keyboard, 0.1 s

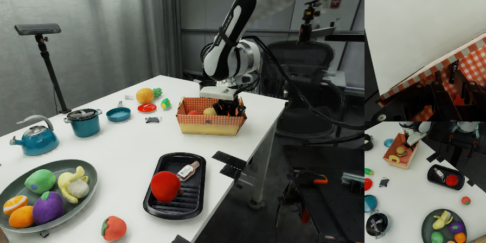R 178 433 747, 10 99 -7, -76 13 64, 25. Camera 472, -1 48 88, 100 3 0

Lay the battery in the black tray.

> f2
